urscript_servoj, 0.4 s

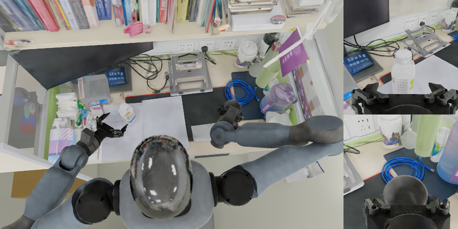R joints -146 -22 76 134 112 30 78, 396 -345 95, 60 -37 -71, -53 -85 0, 83. L joints 112 -29 -52 -133 -49 20 8, 376 202 138, 69 -49 -53, -59 -81 -1, 103. Camera -49 -21 1299, 34 -2 -94, -8 -100 -1
servoj([-2.5464, -0.3773, 1.3220, 2.3313, 1.9505, 0.5290, 1.3550]) # right
rq_move(50) # right
servoj([1.9606, -0.5065, -0.9086, -2.3237, -0.8574, 0.3479, 0.1339]) # left
rq_move(0) # left

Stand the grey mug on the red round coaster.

servoj([-2.5645, -0.3935, 1.3132, 2.3159, 1.9390, 0.5529, 1.3443]) # right
rq_move(152) # right
servoj([1.8865, -0.4670, -0.8186, -2.3031, -0.8753, 0.3363, 0.0897]) # left
rq_move(2) # left
